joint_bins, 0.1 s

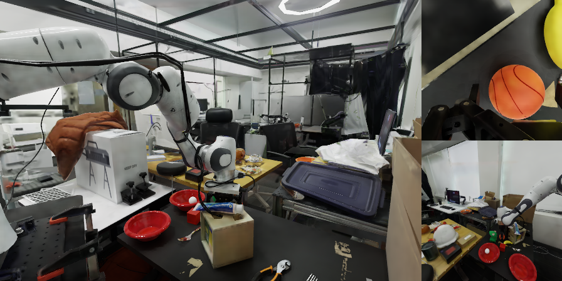R joints -6 74 14 -71 -24 138 -23, 679 53 33, -8 -5 -100, -64 77 1, 87. Camera 205 -571 519, 55 82 -19, 83 -56 -2

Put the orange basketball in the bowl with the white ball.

128 128 128 128 128 128 127 139
